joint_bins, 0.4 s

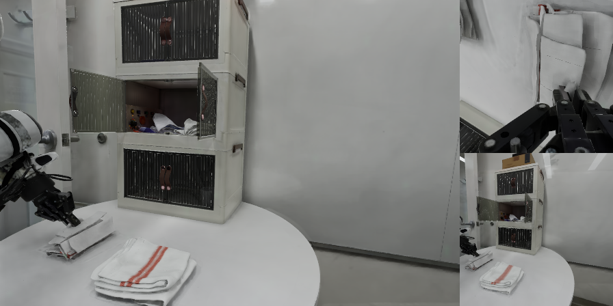R joints 26 46 -4 -110 -64 142 81, 575 145 64, 30 -51 -80, 9 85 -51, 10. Camera 39 -379 351, 98 15 -11, 16 -99 4

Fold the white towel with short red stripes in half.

126 128 128 127 128 136 131 0
